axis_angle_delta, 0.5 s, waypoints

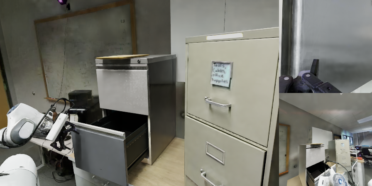R 391 266 259, 66 -20 -72, -74 -4 -67, 87. Camera -174 -560 735, 81 54 -23, 55 -83 -5

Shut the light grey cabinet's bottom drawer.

position: 6.8 1.1 -0.6; rotation: 0.42 -0.76 0.50 5.1; gripper: 8.8
